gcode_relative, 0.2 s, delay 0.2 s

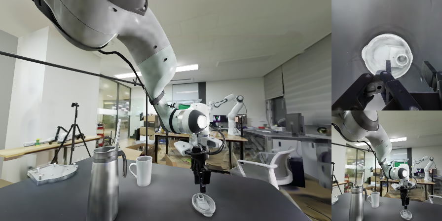R 675 -210 63, -2 0 -100, 85 53 -2, 47. Camera 189 -275 343, 90 42 8, 42 -91 1

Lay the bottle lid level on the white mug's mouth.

G91 G1 X-0.5 Y0.5 Z-6.4 A0.0 B-0.3 C-0.2 S46.6
